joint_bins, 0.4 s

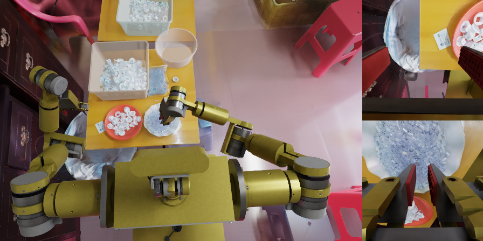R joints -58 113 -157 78 25 -96 -28, 381 51 88, 2 24 -97, -97 -23 -8, 16. L joints -121 -83 107 -116 -25 144 -32, 402 446 182, -3 2 -100, 2 -100 -2, 83. Camera -41 -17 1286, 33 -2 -94, -6 -100 0

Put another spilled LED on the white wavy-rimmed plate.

130 127 129 143 131 114 134 55 128 128 128 128 128 128 128 255
